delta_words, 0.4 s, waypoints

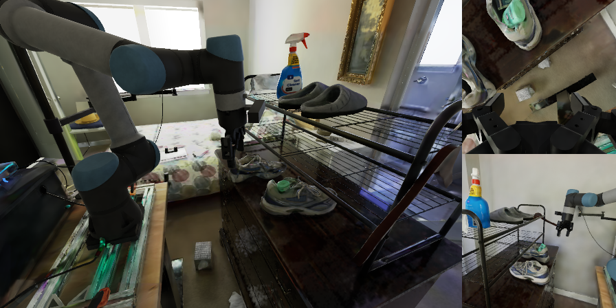R 9 248 487, 7 99 12, -30 14 -94, 85. Camera 474, -1 44 90, 100 3 0

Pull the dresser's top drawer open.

R right 53 down 156 near 124 tipaway 4 ccw 16 tipright 16
